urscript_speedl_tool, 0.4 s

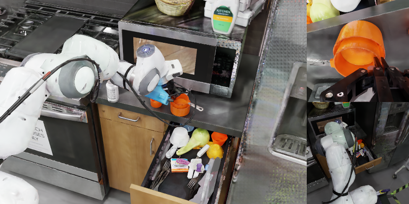R 90 915 1118, 34 88 32, -79 8 61, 5. Camera 981, 0 65 76, 100 0 0

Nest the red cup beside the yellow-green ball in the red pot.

speedl(in_tool([-0.001, 0.000, 0.001, 0.00, 0.00, 0.00]), a=5)
rq_move(255)
